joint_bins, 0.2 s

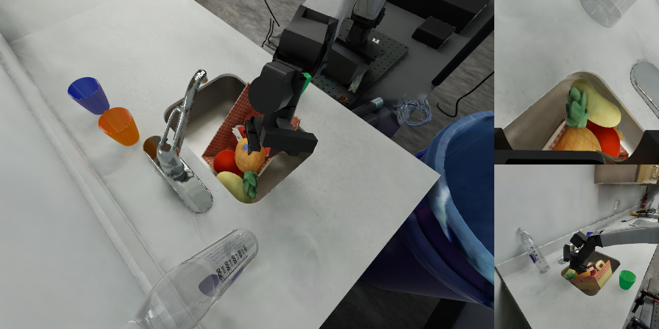R joints 12 139 119 -41 -6 -38, 550 108 43, 46 20 -86, 72 -65 24, 50. Camera 757 289 515, -30 -33 -89, -74 67 0

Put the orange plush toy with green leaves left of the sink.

128 132 131 130 128 129 173
